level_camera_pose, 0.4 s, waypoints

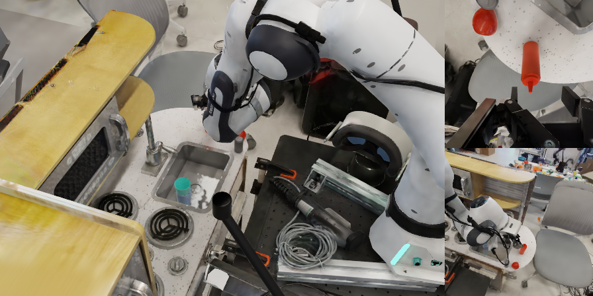R -28 907 1060, -13 84 53, -97 1 -26, 61. Camera 1043, 0 72 70, 100 0 0
R493727515487584553403501474061

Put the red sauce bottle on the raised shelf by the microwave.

R492747524483572567403501475061
